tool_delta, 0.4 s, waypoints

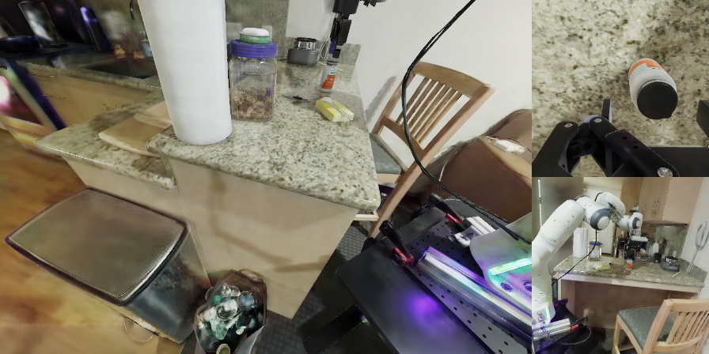R 252 116 814, 0 100 0, -8 0 -100, 78. Camera 238, 4 66 75, 100 -6 0

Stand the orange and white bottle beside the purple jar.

R501507551500500501501
